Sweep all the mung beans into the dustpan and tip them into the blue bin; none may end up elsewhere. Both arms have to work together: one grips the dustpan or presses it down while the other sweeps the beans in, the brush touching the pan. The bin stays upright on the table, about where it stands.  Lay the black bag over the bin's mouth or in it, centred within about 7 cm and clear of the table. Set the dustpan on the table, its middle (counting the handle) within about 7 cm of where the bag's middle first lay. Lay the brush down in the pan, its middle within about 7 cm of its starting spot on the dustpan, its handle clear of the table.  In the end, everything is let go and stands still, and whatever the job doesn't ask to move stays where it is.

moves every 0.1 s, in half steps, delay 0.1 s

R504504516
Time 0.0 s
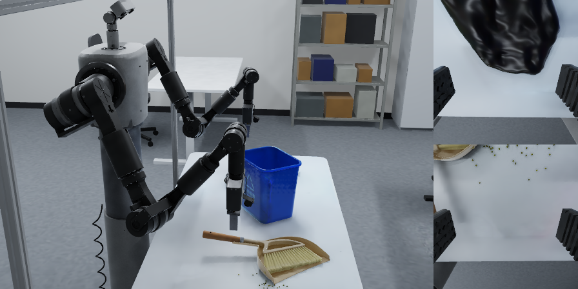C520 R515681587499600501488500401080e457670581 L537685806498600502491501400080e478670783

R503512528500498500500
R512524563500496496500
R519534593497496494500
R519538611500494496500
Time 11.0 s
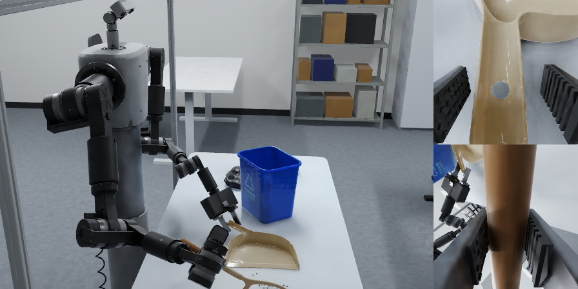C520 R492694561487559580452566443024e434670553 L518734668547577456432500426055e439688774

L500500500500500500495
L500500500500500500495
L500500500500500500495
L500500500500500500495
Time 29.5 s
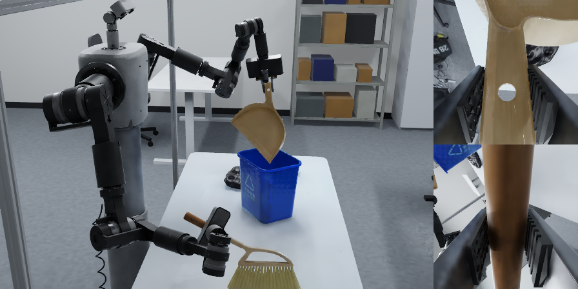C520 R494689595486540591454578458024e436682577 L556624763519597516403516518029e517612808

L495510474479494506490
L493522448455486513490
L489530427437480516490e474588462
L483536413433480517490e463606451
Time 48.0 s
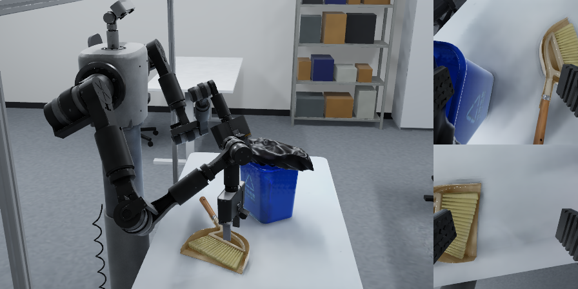C520 R513695594500600499465500406079e447662555 L524669684536586463420508441082e478667770

L435568456487526507500
L442596480490520503500
L449612493492514499500
L450618499494512497500
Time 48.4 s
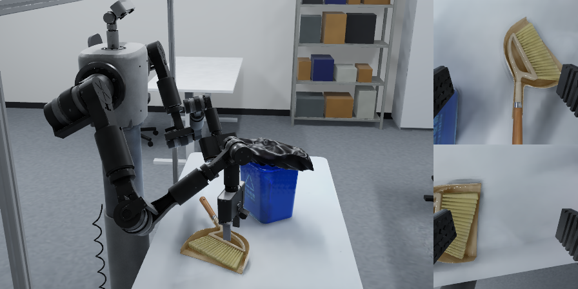C520 R513695594500600499465500406079e447662555 L511683673525582448410500456082e470675776

L452614501494512499500e408562544
L464584504496508500500e414548521
L472556503496504502500
L488524501
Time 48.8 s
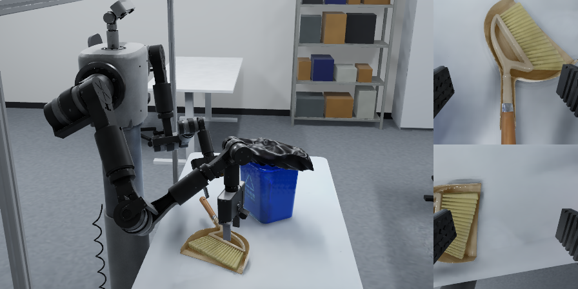C520 R513695594500600499465500406079e447662555 L503702673522579443407499463082e456686785

L496510502e485504495
Le489502491
hold
hold
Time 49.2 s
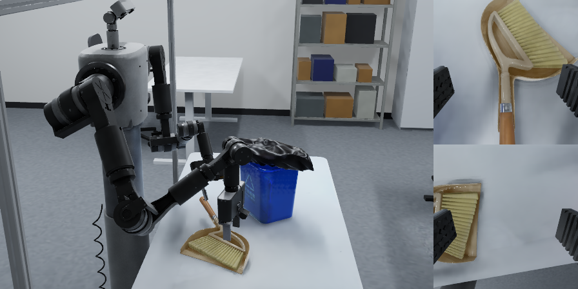C520 R513695594500600499465500406079e447662555 L502704674522579443407500464082e454687786

hold
L498514504
L497528510
L492562521498500498481e444524524
L487592529498502498481e421530536
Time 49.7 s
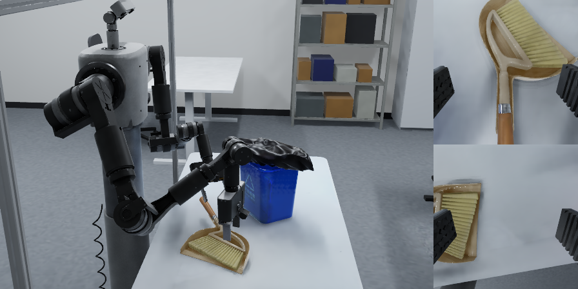C520 R513695594500600499465500406079e447662555 L502707674523578441407500464076e451688788

L479604530498500502481
L487596527498500502486
L492578519500502502486
L495562511502500500490e453508497
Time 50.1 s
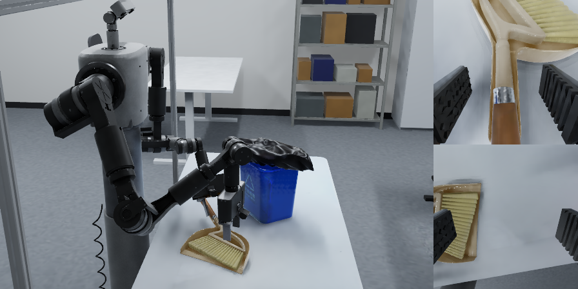C520 R513695594500600499465500406079e447662555 L500726679522576439406500465051e440693795

L498538504502500500494e454506483
L494524501
L498510498498500500460
L500502500500500500460
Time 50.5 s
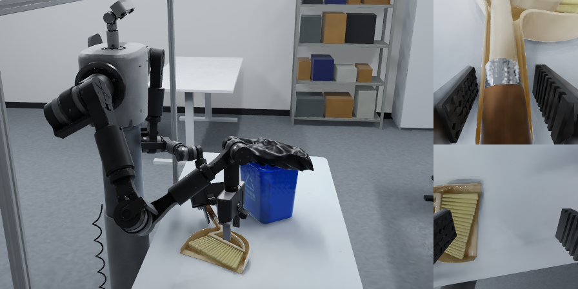C520 R513695594500600499465500406079e447662555 L499734681522577440406500465043e434694794

L500502502500500500472
L500500500500500500472
L500500502500500500472
hold
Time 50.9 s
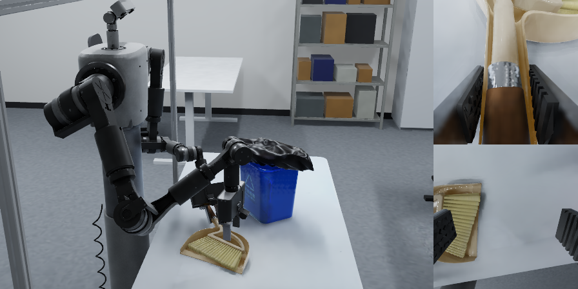C520 R513695594500600499465500406079e447662555 L499734680522577440406500465029e434694795

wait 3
L494496503
L490492505498502498490
L480486518492508499490
L473480533490514497490
L482482560490518497490e483506570
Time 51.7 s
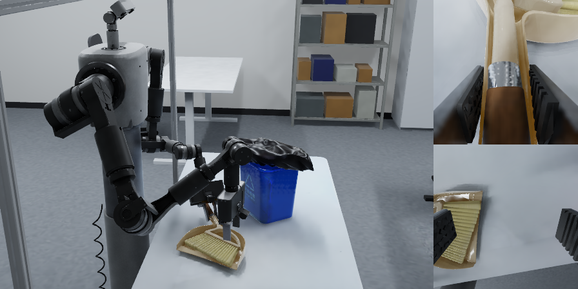C520 R513695594500600499465500406079e447662555 L496731682520574436405500469029e433694800

L488484580490522497490e491500587
L500488599490520499490
L510494614494520499490
L516500621498516498490
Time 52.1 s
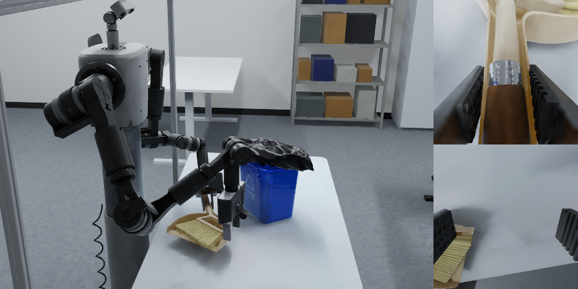C520 R513695594500600499465500406079e447662555 L493728698509568427401499486029e433693819

L514502621500514498490e522466618
L512502619502510498490e512462613
L510502620502506500490
L508504620502508500490
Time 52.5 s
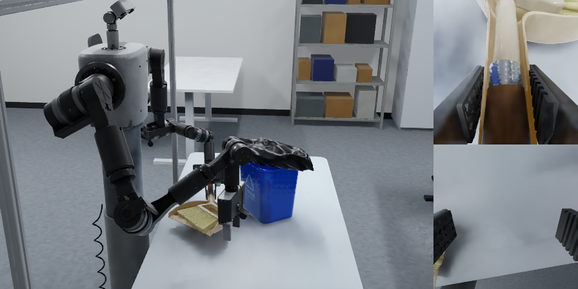C520 R513695594500600499465500406079e447662555 L495727721503566425400499495029e440684845

L512512634508512497490e585370648
L519506627506510497490
L522504622504510498490
L528504620502508500490e503426568
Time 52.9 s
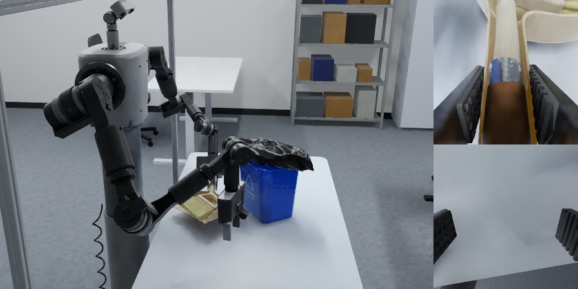C520 R513695594500600499465500406080e447662555 L496727744497566425400500503029e455662872

L532502619502508500490e492440555
L530502614502508500490
L530502616504508500490
L532502615502508500490
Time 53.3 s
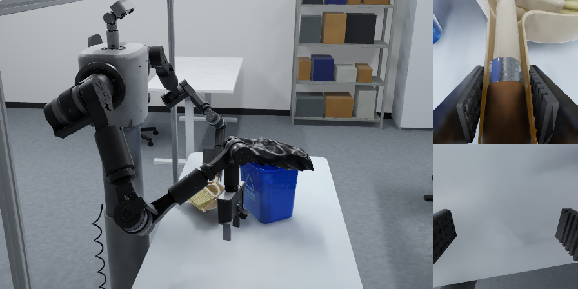C520 R513695594500600499465500406080e447662555 L501727767492567426401500511029e455648884

L532500613502508500490
L532500613502508502490
L531500611502508500490
L531500611500508500490e489494507
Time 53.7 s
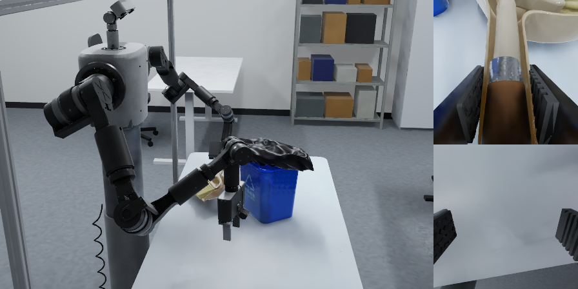C520 R513695594500600499465500406080e447662555 L506727791486567427402500520029e454641889

L529500610500508500490e490502501
L536502601
L540504600
L557502591504488500490
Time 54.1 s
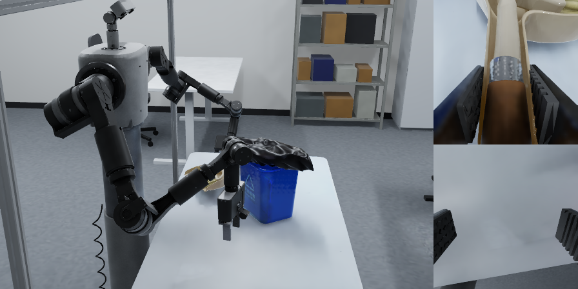C520 R513695594500600499465500406080e447662555 L511728812482568429403500525029e453639890

L573500581504476500490
L586500572504466500490e499514492
L593502567506460499490e499518490
L592504557504458500490
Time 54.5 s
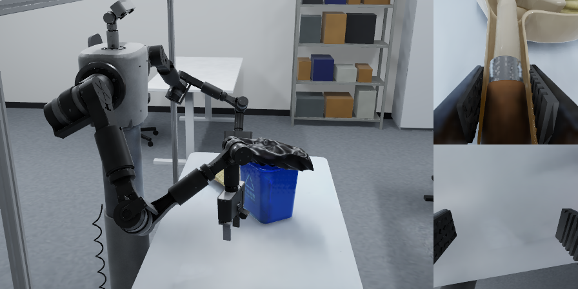C520 R513695594500600499465500406080e447662555 L528728832496570429400500506029e455639889

L590504553504458502490
L579508542506466501490
L568512531508474501490
L548516515508486501490
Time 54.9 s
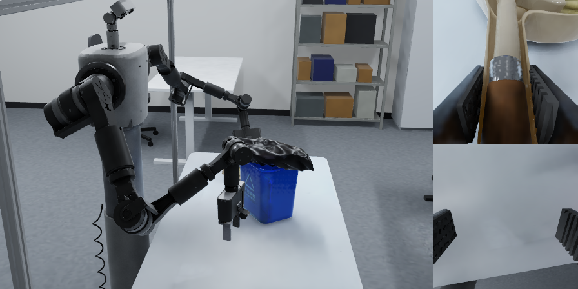C520 R513695594500600499465500406080e447662555 L546730842515573434402500478029e457641887

L530518503508496501490e518516480
L518512496506498501490e513514485
L512508495
L504504498502500500524
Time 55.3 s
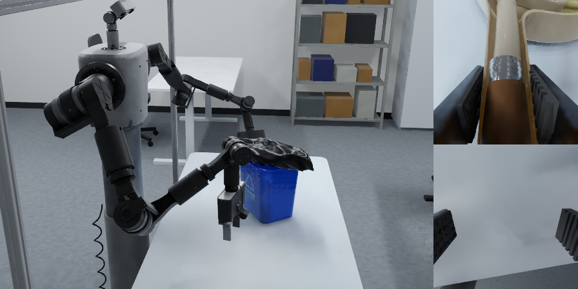C520 R513695594500600499465500406080e447662555 L552733844517577438404500473029e460643884

L502500498502500500524
L500500500500500500517
hold
hold
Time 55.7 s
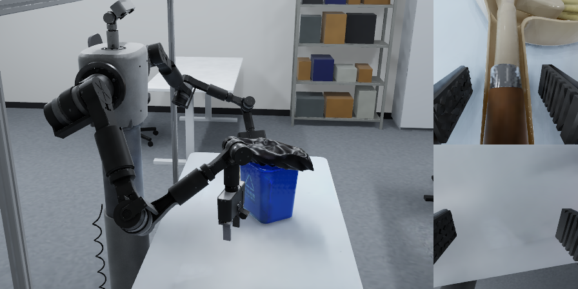C520 R513695594500600499465500406080e447662555 L552734843517577439404500473052e461643884

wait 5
L498480504500500500508
L497462508500500500508
L497424514504500502523
L497392514508500503520
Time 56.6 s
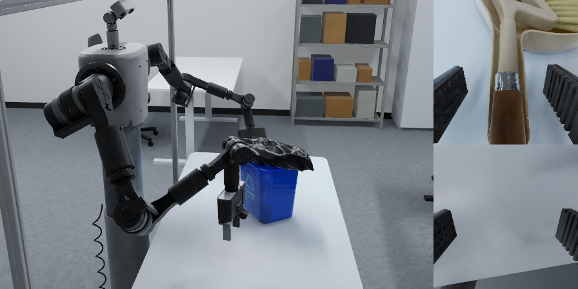C520 R513695594500600499465500406080e447662555 L552728843517577439404500473067e460639886

L501378508514502503506
L502378498521502504500e493432531
L504406496516502502500e496458519
L505438493510502499500
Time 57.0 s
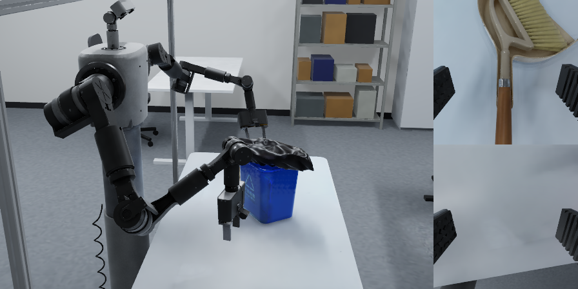C520 R513695594500600499465500406080e447662555 L552704843514583447404499473080e458626894

L502472498
L502490500
hold
hold
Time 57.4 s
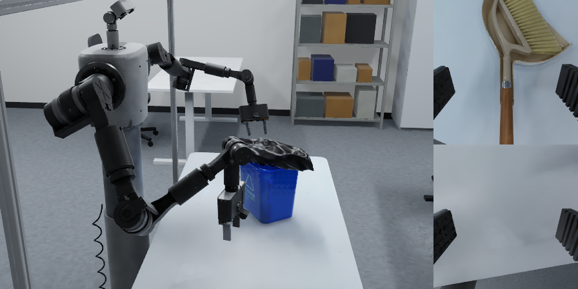C520 R513695594500600499465500406080e447662555 L552699843514585449404500473080e458623895

hold
hold
hold
hold
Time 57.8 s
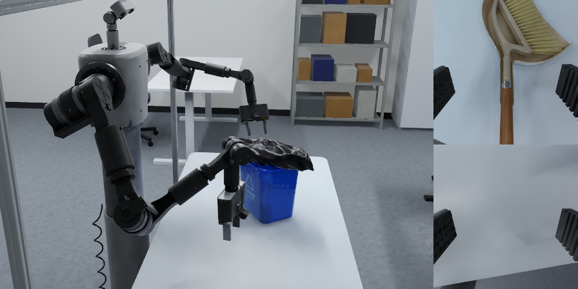C520 R513695594500600499465500406080e447662555 L552699843514585449404500474080e458623895

hold
hold
hold
hold
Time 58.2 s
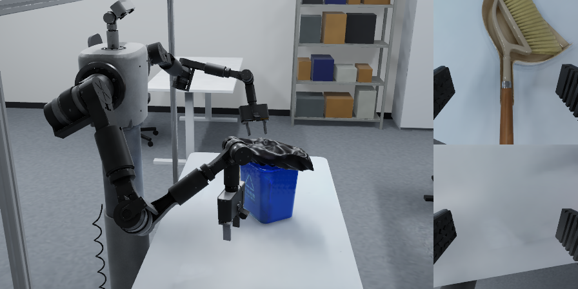C520 R513695594500600499465500406080e447662555 L552699843514585449404500474080e458623895

hold
hold
hold
hold
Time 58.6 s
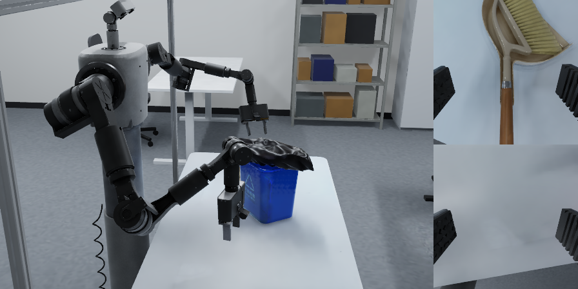C520 R513695594500600499465500406080e447662555 L552699843514585449404500474080e458623895

done
